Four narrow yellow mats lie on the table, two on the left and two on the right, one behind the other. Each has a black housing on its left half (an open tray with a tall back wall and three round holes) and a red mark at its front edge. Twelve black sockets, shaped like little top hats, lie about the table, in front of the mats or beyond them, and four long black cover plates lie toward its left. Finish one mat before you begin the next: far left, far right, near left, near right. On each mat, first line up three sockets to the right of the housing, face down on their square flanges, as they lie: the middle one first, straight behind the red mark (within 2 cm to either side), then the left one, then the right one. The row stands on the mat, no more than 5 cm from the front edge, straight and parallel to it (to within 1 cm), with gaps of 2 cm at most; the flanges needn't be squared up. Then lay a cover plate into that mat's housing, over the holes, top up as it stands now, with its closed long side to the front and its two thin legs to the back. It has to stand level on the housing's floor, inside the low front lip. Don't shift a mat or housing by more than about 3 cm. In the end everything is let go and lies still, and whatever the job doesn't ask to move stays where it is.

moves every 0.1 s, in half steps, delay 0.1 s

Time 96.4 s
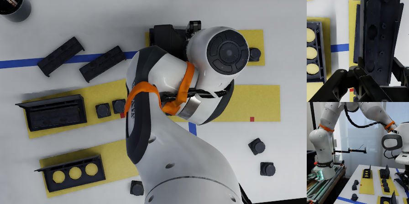C585 R535705298500597523499477597049e510575194

R514632531506510500490
R509624542505506497490
R507608548
R507582548
R506560543
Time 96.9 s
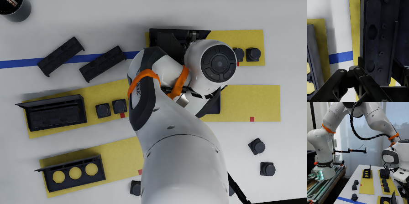C585 R536726300501597524504476597049e511586204

R506542537
R506532531
R506522524
R504518522
R503512518
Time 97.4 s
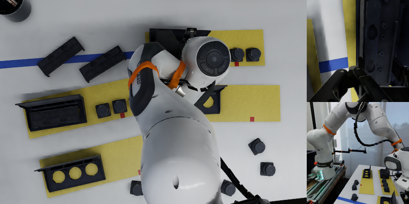C585 R536733304501597524504476597049e511592209

R503506513
R503504511
R504502509
R504500509
R504500509
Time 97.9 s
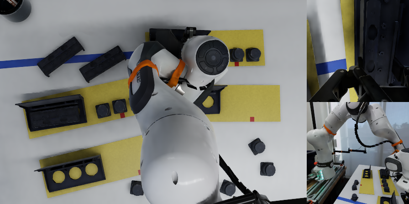C585 R536734305501597524504476597049e511594210

R504502507
R503502505
hold
hold
hold
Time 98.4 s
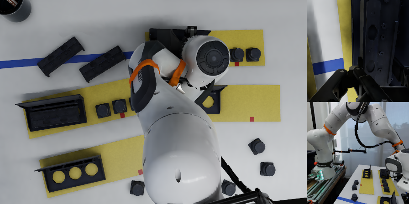C585 R537734306501597526504474597049e512594210

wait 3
R501500498
R502502501
R502504501
R502504501
R502506501
R502504501
R502504501
R502504501
hold
hold
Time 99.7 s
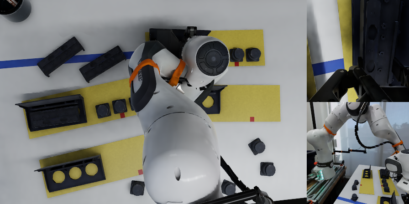C585 R537735306501597526504474597049e512595210

R500502500500500500514
R500502500500500500507
R500500500500500500507
R500500500
hold
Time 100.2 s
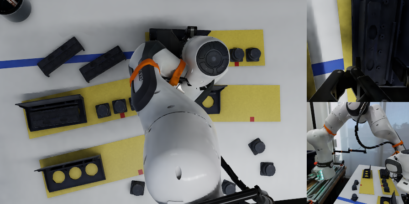C585 R537735306501597526504474596056e512594210

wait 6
R499494498
R500488494
R499466483
R499446475
R498400449496498501500
R496360426492496500500
R491340393485494500523
R483336368481496503523
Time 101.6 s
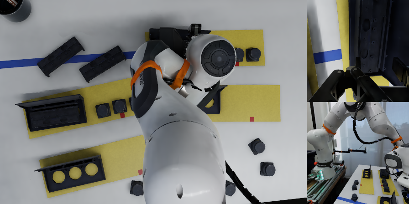C585 R539721304503596527500473596058e511586204

R481384345480498505521
R481436331479500507511
R486494307477500506500
R490530292476500504500
R493544282477498502500
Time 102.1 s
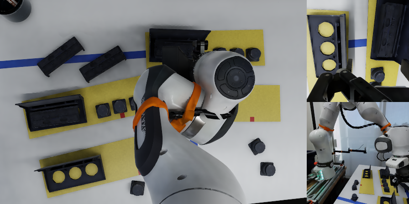C585 R538710280501599517498484599079e512569188

R493546282481496501500
R492542284483494501500
R492540286482492503500
R490540292484492504500
R487540295484492504500
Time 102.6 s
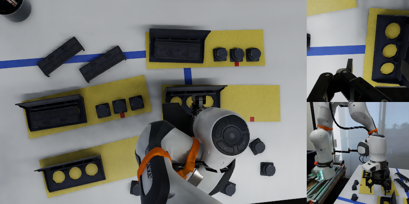C585 R540721244502600503495497600079e515564181

R489538312488494505500
R492536329492494506500
R494530367496496505500
R499522400
R502510442
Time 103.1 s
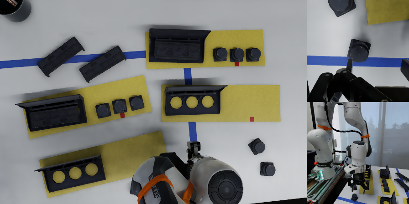C585 R538730215500600497493502600079e518564180

R504504470
R504500485
R503498490
R503498490
R505498491
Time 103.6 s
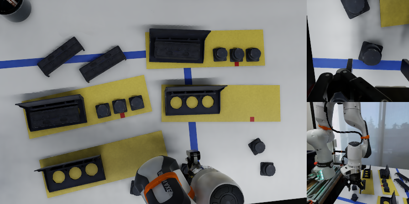C585 R538731212499600498492502600079e521564181

R505498491
R504498493
R502498494
R501498496
hold
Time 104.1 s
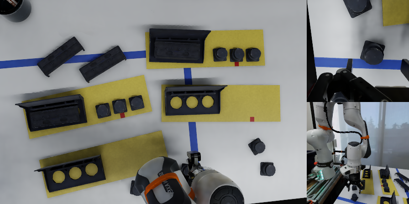C585 R538731211500600497492503600079e521564181

hold
R499496502
R499496502
R499496502
R499496502
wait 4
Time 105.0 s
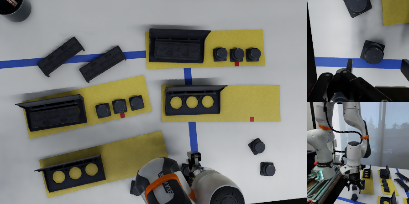C585 R538730211500600498492502600079e521564181

hold
hold
hold
hold
R496502501
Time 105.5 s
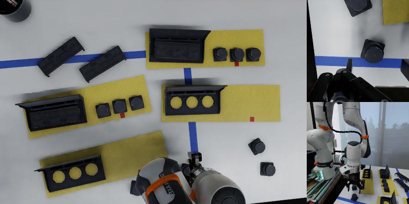C585 R539730211500600498492502600079e521564181

R496502501
R496518505502500499500
R497534512504500499500
R501548513
R506562514
R508564508
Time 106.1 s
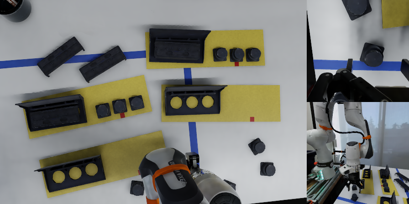C585 R537731211499600501492499600079e522565184

R506560500
R502550499
R498538499
R495528503
R497520503
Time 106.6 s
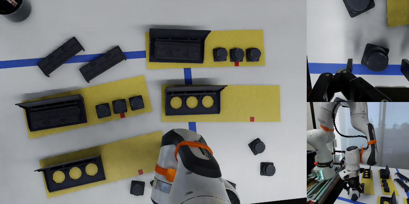C585 R538738211500600500492500600079e521572192

R497518503
R499516502
R500516500500502500460
R500516500498500499460
R500512500498500499460
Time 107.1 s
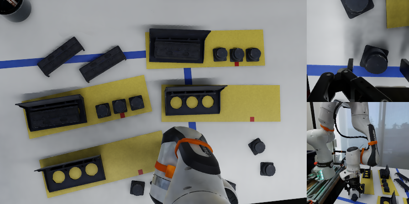C585 R538739211500600501492499600066e520573194

R500508500498500499460
R498502499500500500460
R498498499500500500460
R498496499500500500460
R498496499500500500460
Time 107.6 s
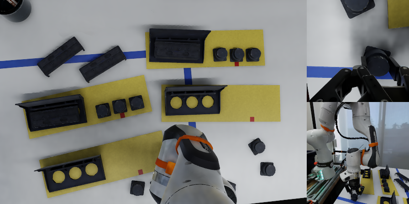C585 R538741211500600500492500600040e520574195

R498496499500500500460
R498496499
R498496499
R498496499
hold
R500478500
R501458498498500499490
R494422498489494501490
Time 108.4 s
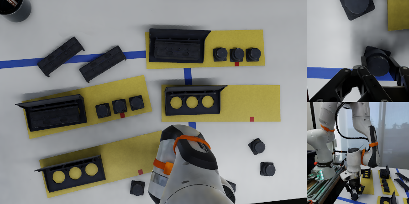C585 R537740211500600499490501599040e520573193

R486390498484486504490
R454392495484480504490e460394318
R409396485482474505490e457400320
R342414476486464506490e447418340
R290434472490456506490e442436365
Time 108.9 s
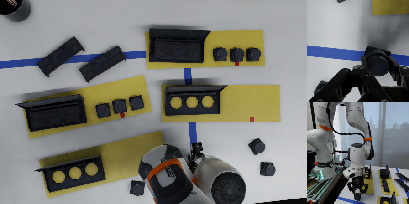C585 R540730220502600499481502598040e518566183

R263468471496450505490e431468414
R270502477501452504490
R341538482503468503490
R411564500504484499490
R465572507501494498490
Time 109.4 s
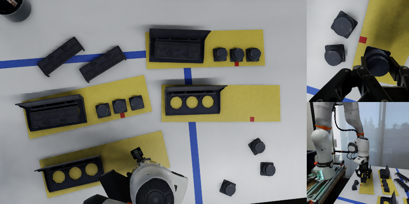C585 R502727217499600501455499590040e508562173

R493574510
R506564510
R508550508
R505536505
R503522503
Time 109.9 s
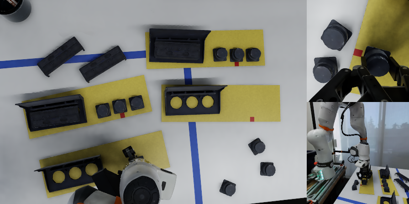C585 R499736218500600501454499589040e506569185

R502514501
R502510501
R504510499
R506510500
R504510499
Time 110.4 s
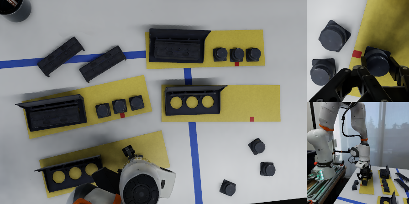C585 R498737218500600501454499589040e506571187

R504508501
R502504501
hold
hold
hold
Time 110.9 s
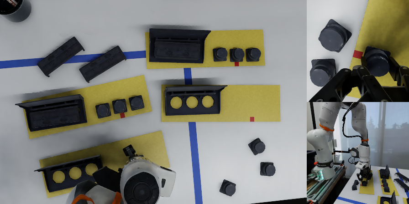C585 R499738219500600500454500589040e506572189

hold
R502504501
R504508501
R502508501500500500530
R500508500500500500529
R498506499500500500530
R496504499500500500523
R494502498499500502513
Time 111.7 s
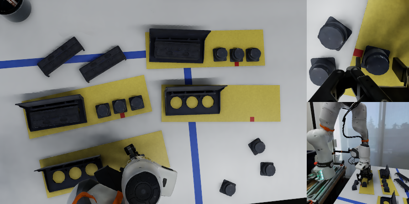C585 R500739219500600501454500589060e506572190

R494502498
hold
hold
hold
hold
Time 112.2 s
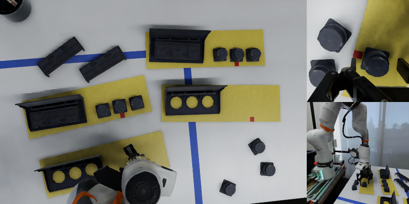C585 R499740219500600500455499589069e507572189

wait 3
R502480501
R502460499
R510424488492496506510
R510390474484494514510
R523394442478496521508
R533410412475500524500
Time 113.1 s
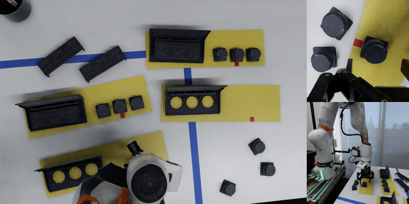C585 R503734220499600497451502587079e506568183

R551450384472500525500
R564482377472498527500
R553508401479498521500
R535524429487500515500
R509518459493500510500
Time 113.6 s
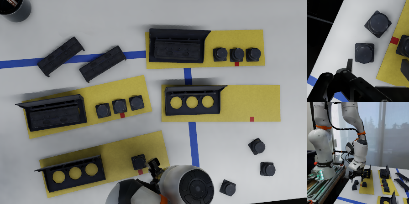C585 R515728204487598482449508586079e515560173

R493514473494500507500
R488506484496500505500
R486502492
R487498496
R490498497
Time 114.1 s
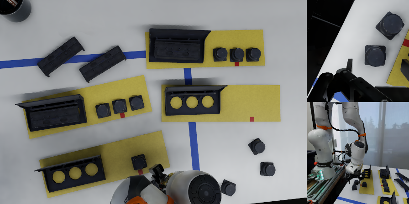C585 R516730201486597481448509585079e515561175

R490498497
R492498498
R494498498
hold
hold
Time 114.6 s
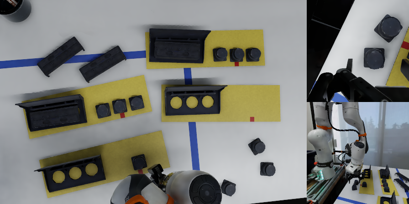C585 R515730200484597480449509585079e515561175

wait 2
R498514506504502501500
R497530512506502502500
R501546511510500501500
R510558509513500497500
R516556500512498495500
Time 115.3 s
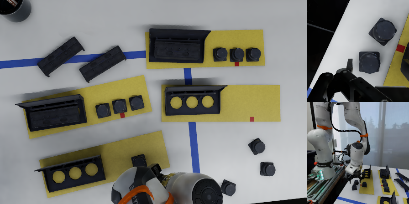C585 R512733202479597486450502587079e514563179

R521552491508498492500
R521538493504498493500
R520528495500498492500
R519518497500498492500
R517512499500498492500
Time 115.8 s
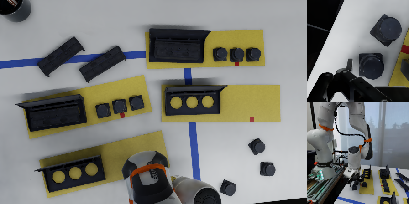C585 R512739201478597490451498587079e513568187

R518510497498498491500
R518508495498498491500
R518508495498498491460
R521506493498498491460
R516506494498498491460
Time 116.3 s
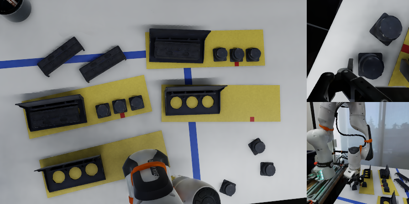C585 R513740201479597490450498587066e513569188

R511504497500500494460
R504502499499500498460
R502502501501500498460
R500500500500500500460
R500500500500500500460
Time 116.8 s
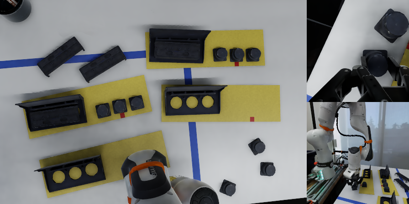C585 R514740201482598490449500586040e513570188

R500500500500500500460
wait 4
R500482500494500498490
R499462502486500498490
R489418509480506497490
R477376516477512493490
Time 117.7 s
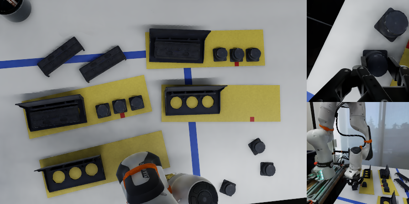C585 R516739203484598485448505585040e514567185

R436356530490522499490e553402311
R401344541502530501490e558408300
R361360544510536503490e540428328
R339386542513538506490e516452369
R338438515510534507490
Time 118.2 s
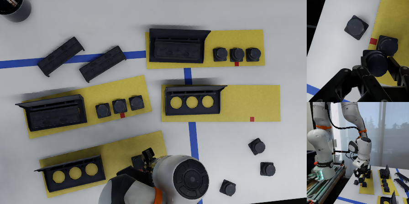C585 R501720217484598490461503592040e516559169

R353484490505530505490
R400544480501526502490
R439586481498524501490
R482610489496516499490e406566613
R511620499494508498490e417578624
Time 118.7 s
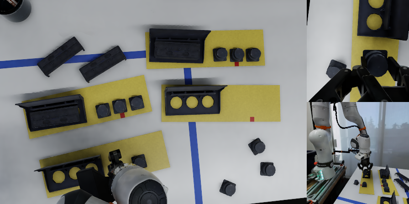C585 R482723214478598497478498597040e509560169

R520602510
R520580516
R512552516
R507532512
R502516509
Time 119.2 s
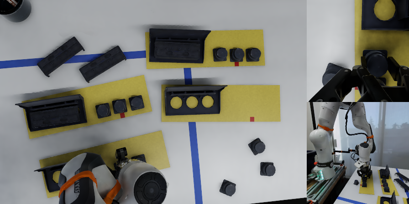C585 R486737215480598495479501598040e500570183

R500504508
R498498506
R499496504
R499496504
R499496502
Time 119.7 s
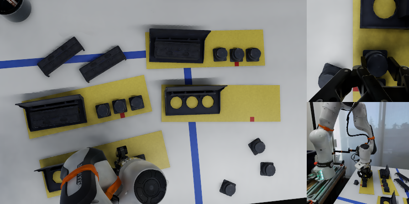C585 R486739216480598495479500598040e499571185

R499496502
hold
hold
R498496499
R496496499
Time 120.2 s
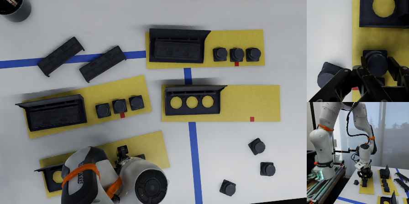C585 R486738216480598496478500598040e499571185

R496496499
R496496499
R496496499
R496496499
R497498497
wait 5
R503504497
R503508497
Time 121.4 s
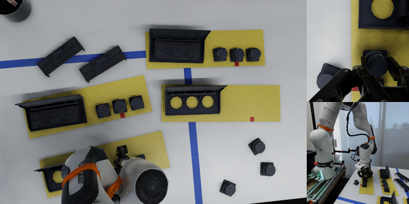C585 R486738216479598496479500598040e499571185

R503508497501500498529
R502508499501500498529
R502508499499500498529
R502508499499500498522
R502508499499500498513
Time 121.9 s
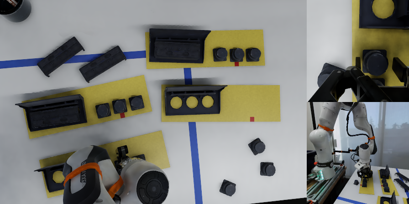C585 R486738216479598496479499598065e499571185

R502508499
R502508499
R502508501
R502508501
R499506502
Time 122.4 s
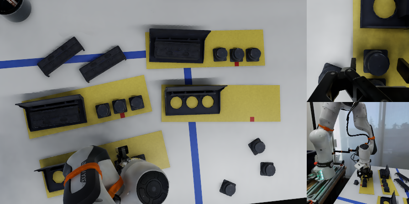C585 R486739215479598496479500598069e499571185

R499504504
R498502506
R500500506
R503482503
R504466501
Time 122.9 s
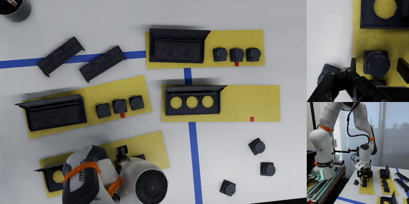C585 R486739216480598495478500598069e499571185

R510432488498504485500
R518400474497508472500
R530398444496512462500e535412352
R541402414496514455500e544412342
R553434386497518451500e524432361
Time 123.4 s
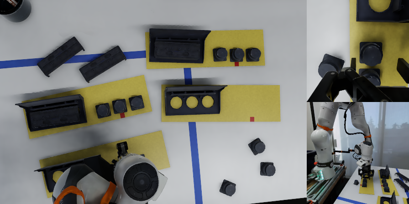C585 R489732218492600494479505598069e499567177

R561466364496520447500e498454383
R556494362495518457500e487474421
R548516372496516470500e478494459
R535518406497512482500
R525512449498506491500
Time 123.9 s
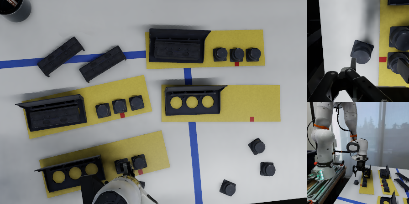C585 R496730201514599492488510599069e496562165

R516504480
R508500492
R507498491
R505498491
R505498491
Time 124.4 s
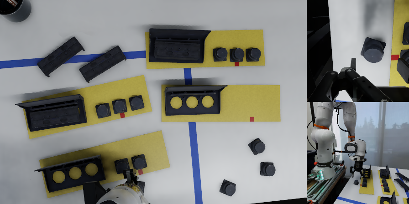C585 R498731199516598492489510599069e495563164

R502498492
R502498494
R499496496
R499496498
R496496499
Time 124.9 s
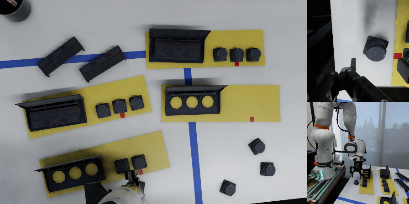C585 R499731198516598491489510599069e495563164

R496496499
R496498499
hold
hold
hold
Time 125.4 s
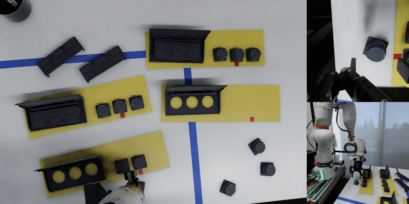C585 R499730198516598491489510599069e495562165

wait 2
R498516508503500503500
R494532513509500505500
R499546512513500506500
R510558509513498504500
R519556499510498503500
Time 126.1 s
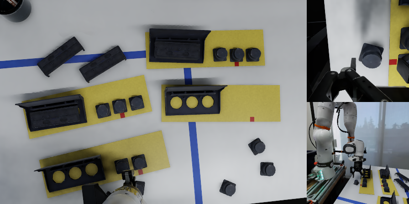C585 R496733200511599498490504599069e495564169

R522552489506496500500
R516542488
R509532490
R504524493
R501518496
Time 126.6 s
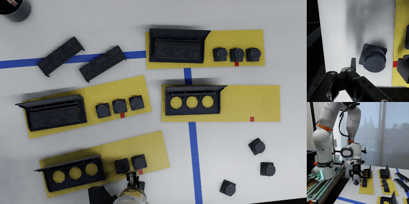C585 R498738199511599503490498599069e493570180

R501516498
R501516498
R502516499496498499460
R502514501496498499460
R501512502498498499460
